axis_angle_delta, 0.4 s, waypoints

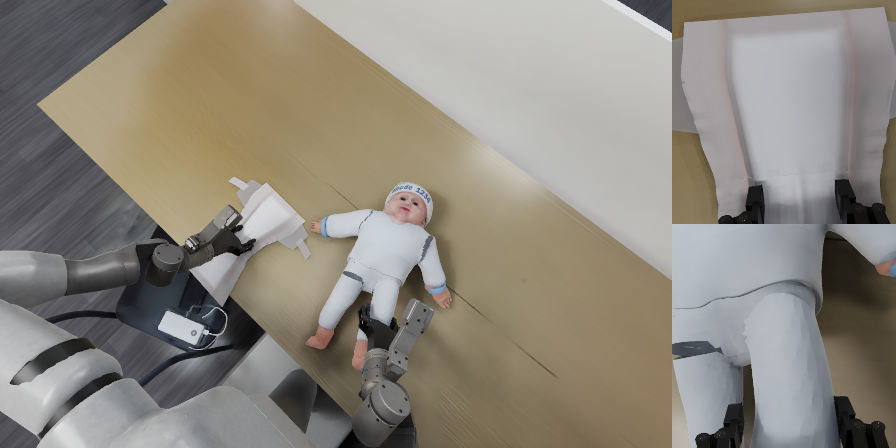R 326 -8 150, 51 30 -81, 23 -95 -21, 59. L 256 394 21, 64 -3 -76, -5 -100 0, 47. Camera 246 53 937, 21 18 -96, 67 -74 0

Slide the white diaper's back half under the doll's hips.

right position: 0.3 0.1 0.6; rotation: 0.19 -0.19 0.96 0.2; gripper: 1.9
left position: -1.9 -1.6 -0.1; rotation: -0.15 0.23 -0.96 0.9; gripper: 3.1
